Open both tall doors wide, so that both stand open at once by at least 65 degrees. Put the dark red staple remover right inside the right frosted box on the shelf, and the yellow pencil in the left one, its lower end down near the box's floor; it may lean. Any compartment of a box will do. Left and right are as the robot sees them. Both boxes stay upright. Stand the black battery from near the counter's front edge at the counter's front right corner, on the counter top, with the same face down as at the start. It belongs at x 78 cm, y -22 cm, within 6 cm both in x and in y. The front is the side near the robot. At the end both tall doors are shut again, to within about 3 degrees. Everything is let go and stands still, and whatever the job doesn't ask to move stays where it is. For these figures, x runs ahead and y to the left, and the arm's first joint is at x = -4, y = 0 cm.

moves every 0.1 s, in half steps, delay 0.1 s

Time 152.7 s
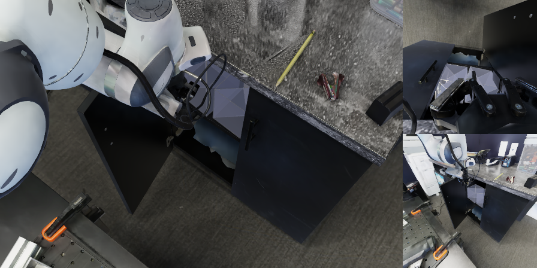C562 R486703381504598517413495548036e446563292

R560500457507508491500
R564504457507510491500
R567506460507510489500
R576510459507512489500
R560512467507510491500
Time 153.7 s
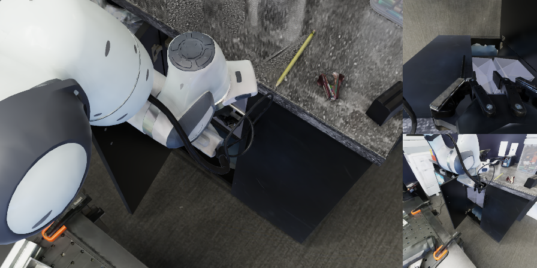C562 R513707369517596523420499560036e455567289

R571546509509512491500
R576552517509512491500
R568548518509512491500
R557550525509510493500
R545546530507508493500
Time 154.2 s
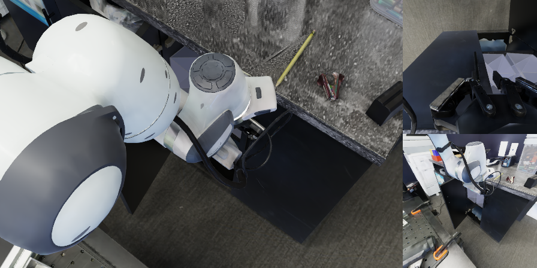C562 R525714368521595525423500564036e460575290

R534542534507506495500
R528536534507506495500
R525532529504506497500
R523528523504506497500
R520524519502506498500
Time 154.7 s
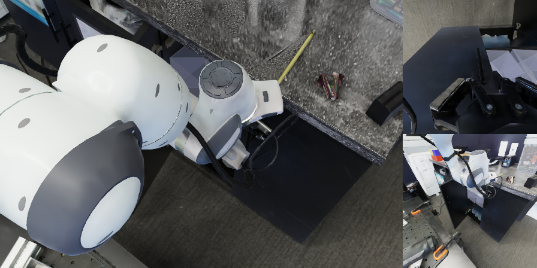C562 R529720373522594526424500564036e462584291

R518522514502506498500
R516520514502506498500
R516520514502506498500
R513518512502506500500
R511514507
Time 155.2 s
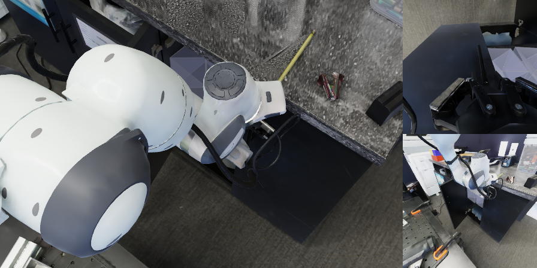C562 R531723374523593527424500565036e463588292

R507510505
R503508504
R502506504
R500506504
R500506504
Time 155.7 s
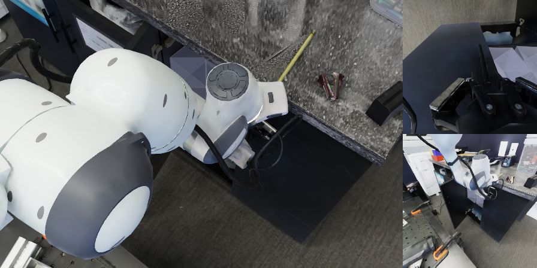C562 R532724375523593527425500566036e463590292

R500504504
R498502504
hold
hold
hold
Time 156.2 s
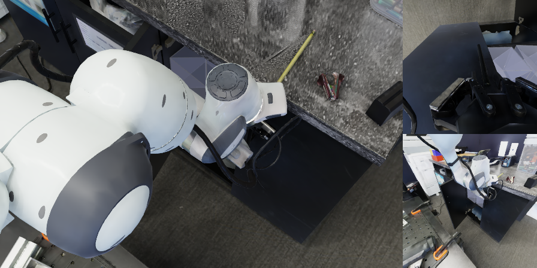C562 R532724375523593527425499567036e463590292

R504500497
R502500496
hold
hold
hold
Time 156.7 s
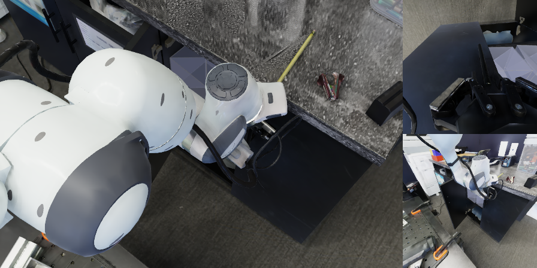C562 R532724375524593527425500567036e463590292

hold
R498500500500500500464
R498500500500500500464
R500500500500500500464
R500500500500500500479
R502500498500500500489
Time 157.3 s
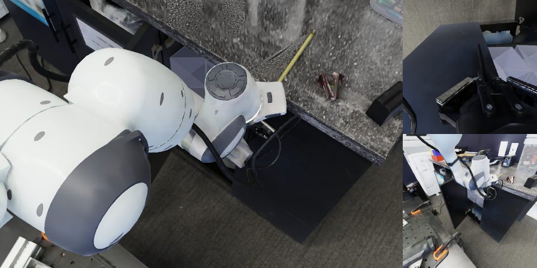C562 R532724375524593527425499567012e462590293

R502500498500500500488
R502500498500500500488
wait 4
R497500490
R492500481500498500490
R486500468500496498490
R479500455500492498490
R472500436498490500490
R462500415496486502490
R456500396494484503490
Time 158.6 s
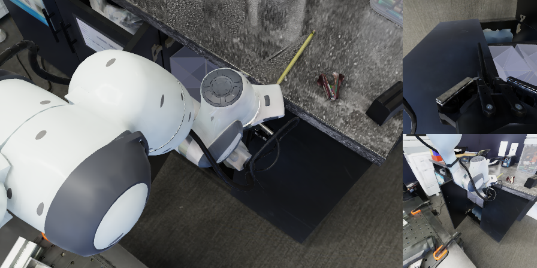C562 R531724374525592530424500565012e463589292

R454500382493484505490
R460500394491488505490
R464500395491490505490
R472500400491490505490
R477500407494490503490
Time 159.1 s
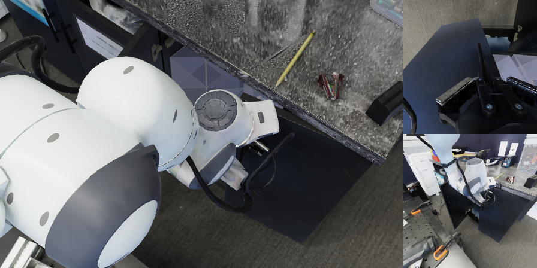C562 R526724363523592531420500560012e466583288

R481500423496492503490
R486500430496492502490
R489500438496492502490
R493500445498492502490
R494498449498494502490
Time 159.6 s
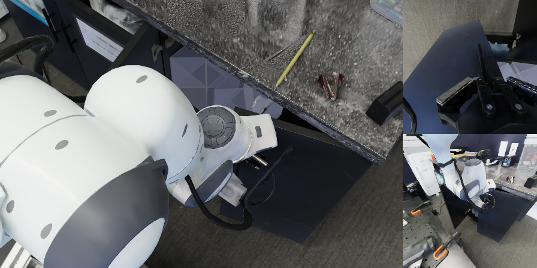C562 R524724356521593530418500557012e469579284

R494498451498494502490
R496498451498494500490
R496498453500494500490
R497498459
R498498464
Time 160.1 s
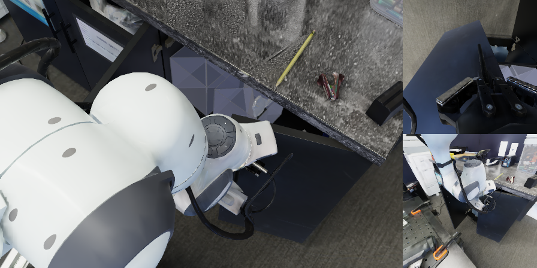C562 R523724352520593530417500556012e470578282

R498498469
R499498472
R499498474
R499498474
R499498474
R499498474
R499498474498496500524
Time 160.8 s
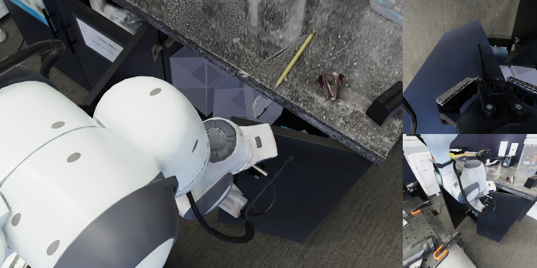C562 R523724351520593531417500556012e471578282

R499498474498496500524
R499498474498496500524
R496498479498496500515
R489494493500494500500
R488490503
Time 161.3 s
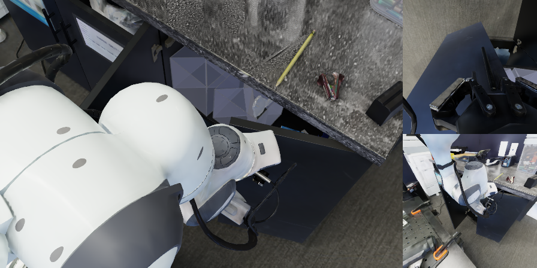C562 R525726347520594529417500556036e472578281

R489488507
R491488509
R493488507
R495488505
R498492502
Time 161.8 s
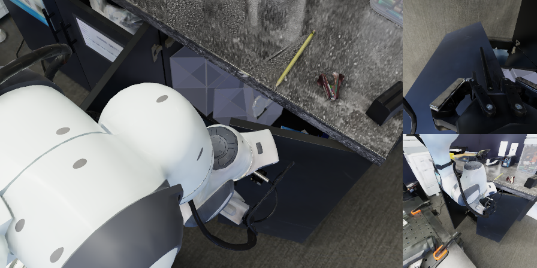C562 R523725348520593530416500554036e472577280

R500496498
R491460473
R482424449
R480380453498506500500
R478350463496510502500
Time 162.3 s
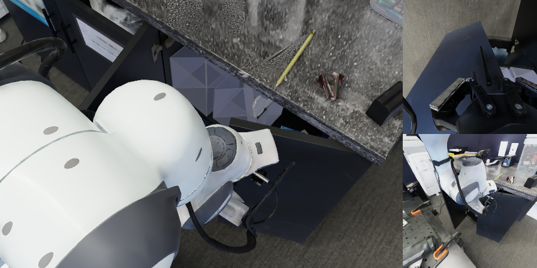C562 R523718345520593531416500555036e469569277

R480332481494516501500
R479330491494520503500
R483352508494522503500
R485376520494520501500
R492424549496518502500
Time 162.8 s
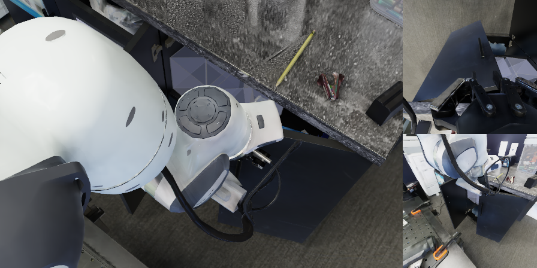C562 R520688344523593528420502559036e458549272

R499462572498514500500
R506490581500512500500
R516506597500510498500
R527514608502508498500
R532520619502508496500
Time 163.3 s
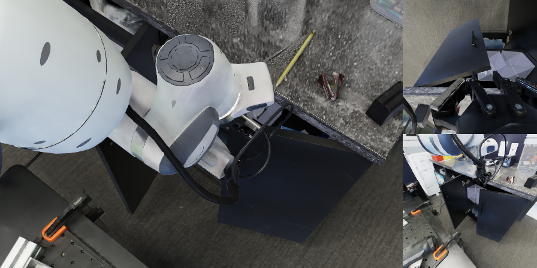C562 R517680355524593527421503562036e450545274

R532526603502508498500
R532528605502508496500
R531528611502508496500
R528524598502508496500
R524540584500508498500
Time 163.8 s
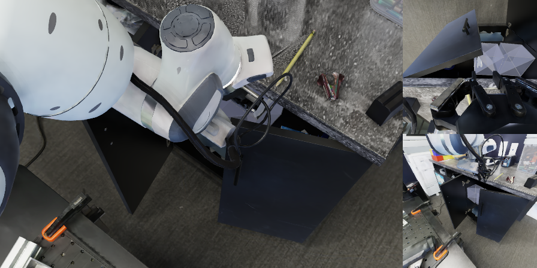C562 R519681369526592528422503562036e449551281

R522554565500508498500
R520570547500508498500
R520580537500508498500
R520582533502508498500
R520580533504508498500
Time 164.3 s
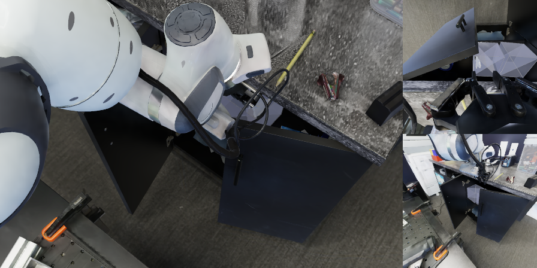C562 R520690372526593526423504563036e451558286

R521576529504508498500
R523572525504508498500
R527552511502508500500
R530534500500508502500
R531520490500508504500
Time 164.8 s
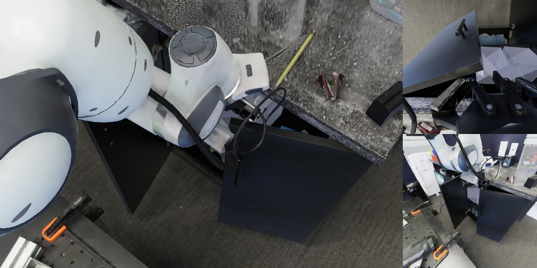C562 R521700369525594524424504564036e453564289

R528512485497508506500
R523512475495508507500
R518510464491506507500
R516506450491506509500
R514504435489508509500
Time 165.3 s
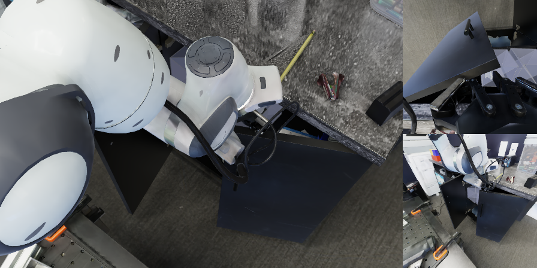C562 R527701363524595521426504567036e456563286

R514502421489510511500
R513500411489512511500
R517500407489512511500
R524498406489512511500
R531498409489512511500
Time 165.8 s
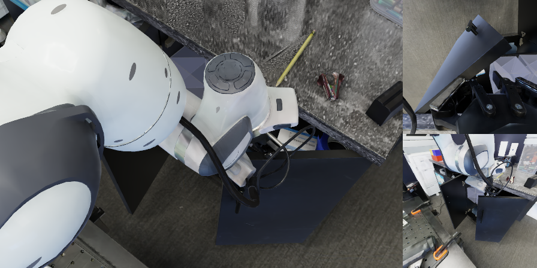C562 R531702347521597514430505571036e459560282

R539498414489514509500
R548498421489514509500
R553498426489514509500
R563498433487514508500
R572496438487516506500
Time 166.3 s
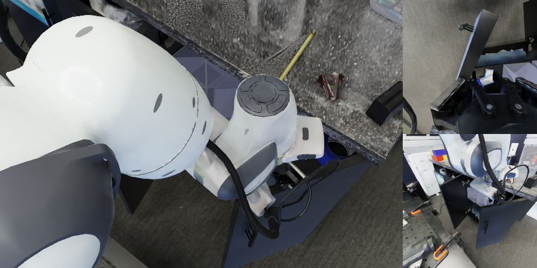C562 R538702331516598506435507576036e463558276

R578496453487514505500
R579496467489512505500
R559482499496502503500
R539472525502494502500
R513444560510478499500
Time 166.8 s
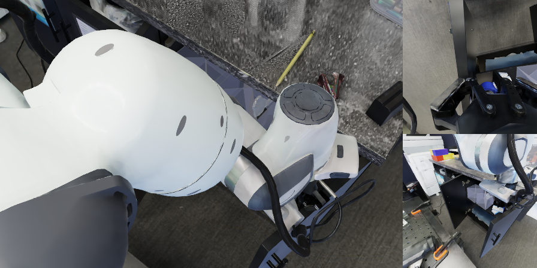C562 R548699322514599500439509578036e466556273

R488418583516468500500
R475400610522464499500
R467390619527464497500
R468412613525472495500
R473436606521480494500
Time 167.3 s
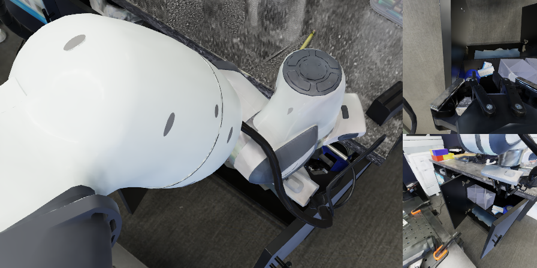C562 R545682339515598514422503563036e464551269

R480460600519488492500
R489482577515494496500
R494488582515496494500
R497488590515496492500
R500486603517496492500
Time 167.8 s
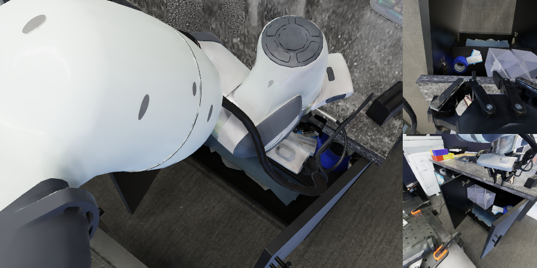C562 R541675352518595524418501557036e462549268

R501490595515498494500
R505494591513500495500
R510500586513502495500
R514504582513502495500
R515508576513504495500
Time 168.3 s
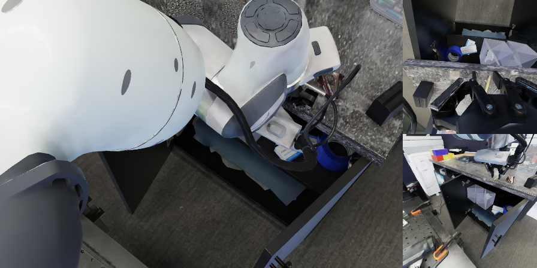C562 R538671363521593530415502553036e460549270

R516512570510504497500
R514514564510504499500
R515514560510506499500
R515512558510506499500
R513512558510506499500
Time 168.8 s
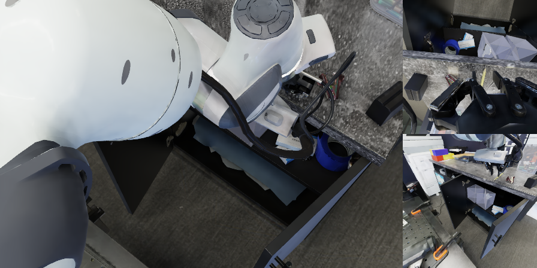C562 R538670368523592533415502552036e460551272

R513512558510506499500
R512514554508506501500
R512516548508506501500
R515516542506506501500
R515516540506508503500
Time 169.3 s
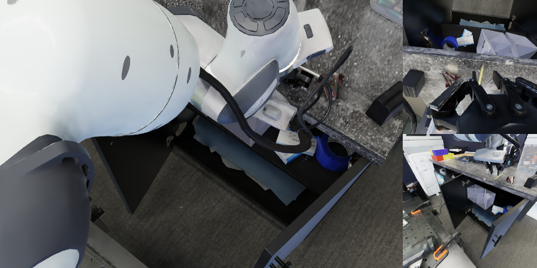C562 R538669371523591535414502552036e460552273

R515516538506508503500
R514516538506508503500
R514516534504506500500
R515508528
R516498518
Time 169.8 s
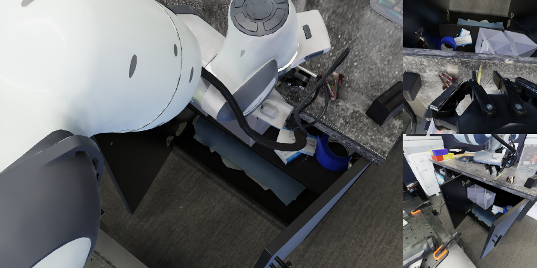C562 R538673374522591535416500554036e461554275

R515490510
R510488501
R504490497
R499494494
R495498493
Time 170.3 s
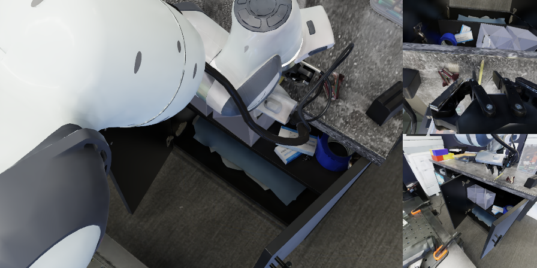C562 R540672376524590536416501555036e461556277

R493498493
R493498493
R493498493
R493498493
R493498493
R493498493
R493498495
R495496495
R496494498
R498494498
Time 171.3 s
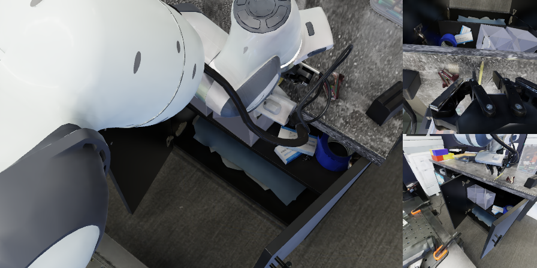C562 R540672376524590536416501555036e461556276

R498496498
hold
hold
hold
hold
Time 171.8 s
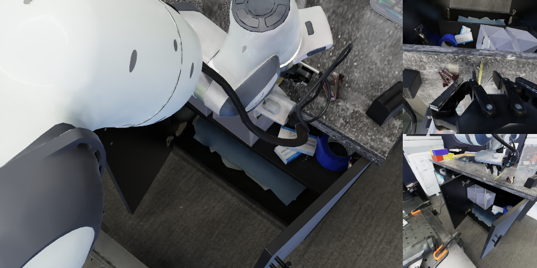C562 R539671375524590536416501555036e461555276

hold
R507520511
R512536520
R515548524
R517546526
R522548531
R526544533
R526540533
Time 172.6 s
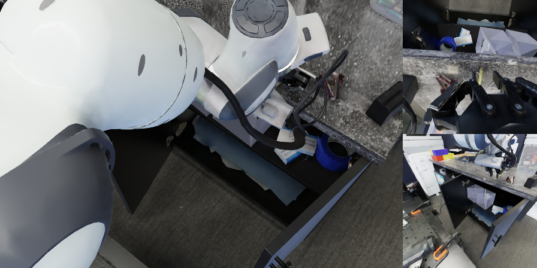C562 R539676376523591535416500554036e462558278

R526538533
R524536531
R525534529
R525534529
R525532529
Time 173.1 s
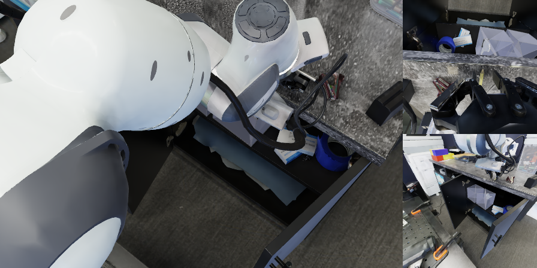C562 R540680377522591535416500554036e463561279

R523528527
R521522525
R521518523
R520516521
R520516521
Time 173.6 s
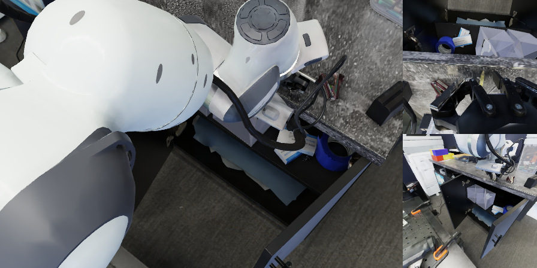C562 R540682378522591535416500554036e464564280

R520516521
R518514518
R516510516
R511510509
R509510507
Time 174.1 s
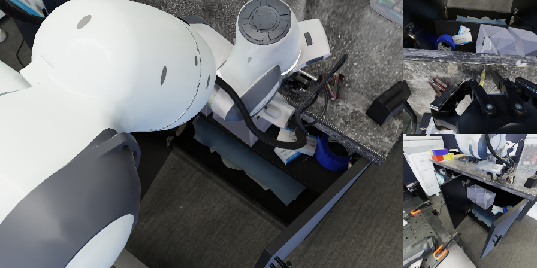C562 R542683380523590536416500554036e464565281

R507510505
R504510502
R502510498
R500510496
R498510496
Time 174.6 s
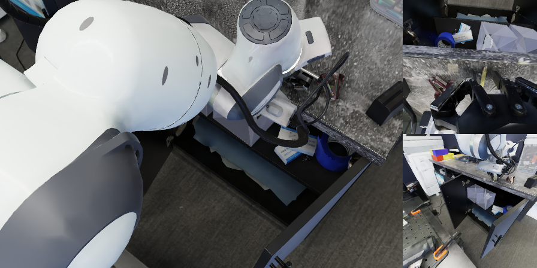C562 R543683381524590536416500554036e465566282

R498510496
R498510496
R497510496500500502464
R497510496500500502464
R497510494500500502465
R493508493500500502480
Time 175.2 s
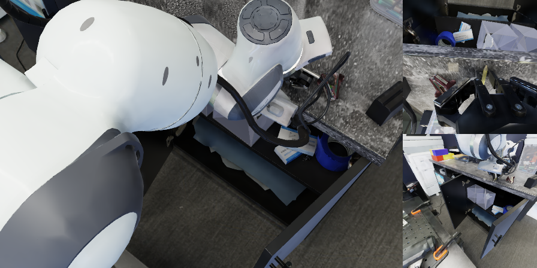C562 R544682381525590537416501555007e465566281

R488508497500498504494
R488508497500498504494
R488508497500498504494
R488508497
R488508497
R488508497
R488508497
R481470488
R472432479
R454418460498500504494
R437404442497502506494
R415416421495502505494
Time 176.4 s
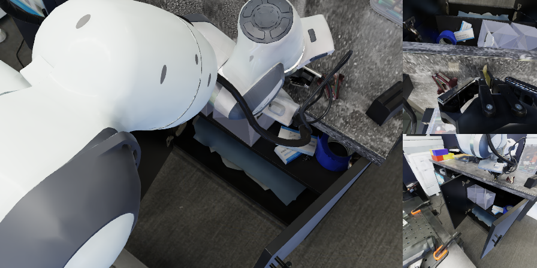C562 R543678380525589537416501555007e463563280

R403436406495504507494
R401454403495504505494
R401468401496504503494
R403472402496504503494
R409474404496506503494
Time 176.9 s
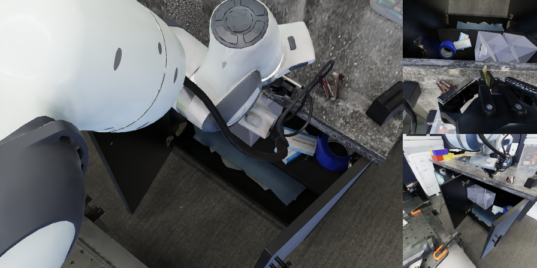C562 R530676368523591534418500557007e457551275

R409470404496506503494
R411468407496506502494
R414466411
R428464427
R436464434500502502494
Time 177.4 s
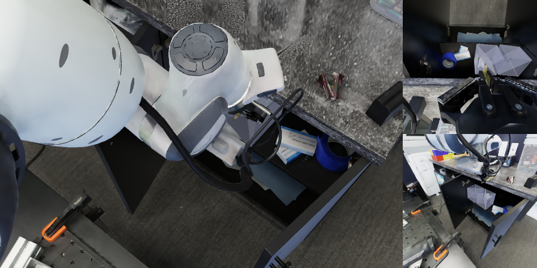C562 R518678357523592531419500559007e452544272

R445464439
R451466442500504502494
R452466448
R455466452
R459464459
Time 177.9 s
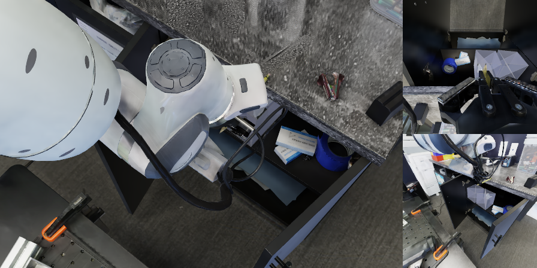C562 R513678351523593530420500561007e449541270

R461464459
R464464461
R464464461500502500494
R466466464
R470464468
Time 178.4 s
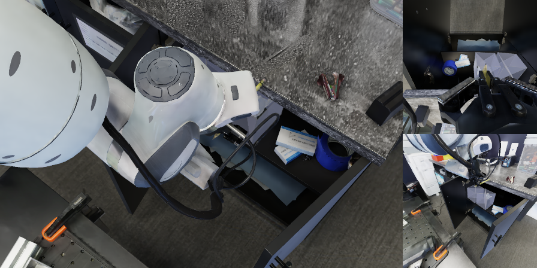C562 R510678348523593529421500561007e447539269

R473464473
R477464475
R479464475
R479464475
R479464477
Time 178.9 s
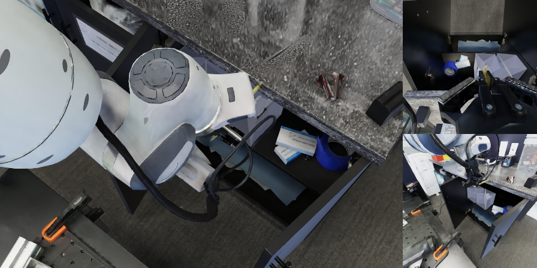C562 R509678346523593529421500561007e446538268

R484468482
R489476489
R497484496
R500496502
R503504504
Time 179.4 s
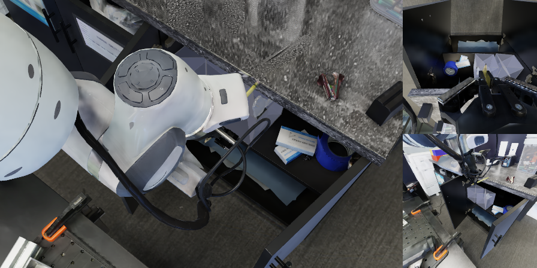C562 R506673343523593530421500561006e443535264

R503508506
R505508507
R505508507
R505508505
R505508505
R505508505
R505508507
R505506507
R505504507
R503502504
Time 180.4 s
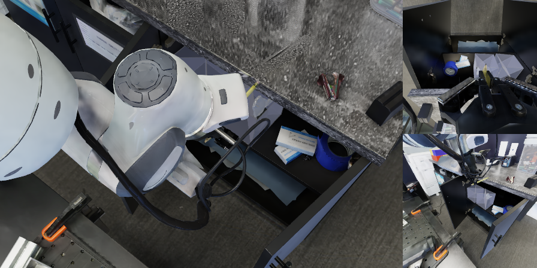C562 R506674344523593529421500561006e443535265

hold
hold
hold
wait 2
R498500498e498500500
R498504496498504504494e500500502
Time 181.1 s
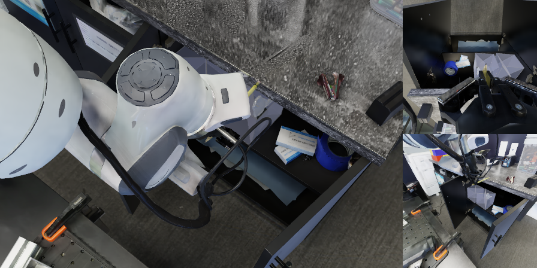C562 R507674344523593529421500562007e444535265

R499512492497508506494e502504504
R501520488497514510494e505506509
R502530484496520514494e508512513
R500540484496526518494e512516518
R498550482495530522494e513520522
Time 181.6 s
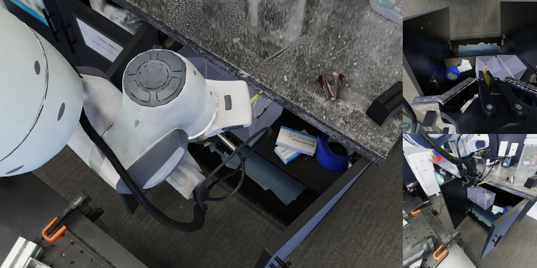C562 R506677341519595526428496569007e444536266

R492558483495536526494e517524526
R486562484496540530494e519528528
R480566485496544534494e518530530
R471568490497548538494e520534533
R462570495499550540494e522536533
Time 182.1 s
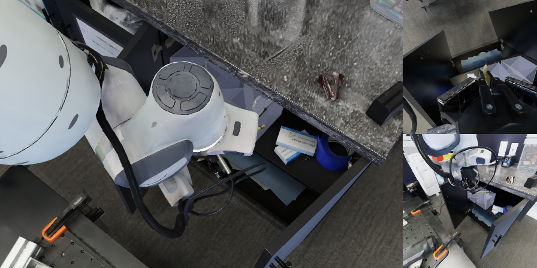C562 R503688337505598520451486586007e447540271

R453572502501552544494e522540533
R444570509502554547494e524542535
R437568521504556549494e524544535
R432564532506556551494e524546535
R428560546508558551494e524548533
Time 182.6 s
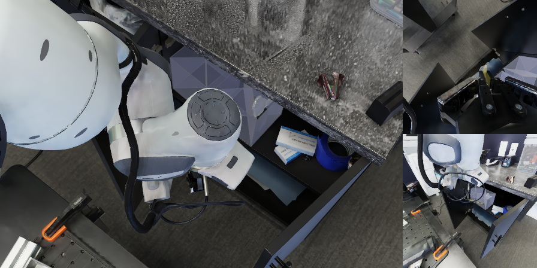C562 R491700338482595524491474596007e450547277

R426554558510560554494e526552533
R429546570514560554494e524552533
R434538581515560556494e524554531
R441530589518560555494e524556531
R452522597520560555494e523556529
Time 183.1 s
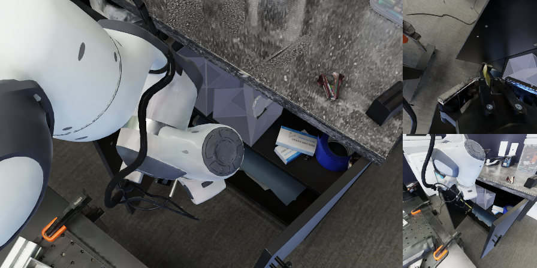C562 R476708351463582544538470587007e453555283

R461516604522558553494e523556527
R473508607524558551494e521558525
R487502609526556550494e521558525
R499496607529554546494e519556523
R512492602529552544494e518556520
